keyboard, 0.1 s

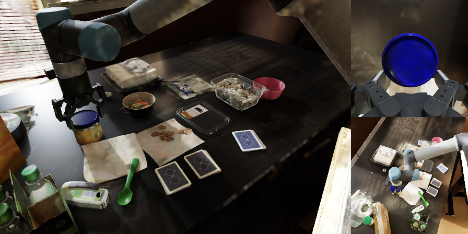R -273 396 546, 0 100 0, 73 0 68, 81. Camera 473, -2 58 81, 100 3 0

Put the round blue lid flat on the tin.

> z4
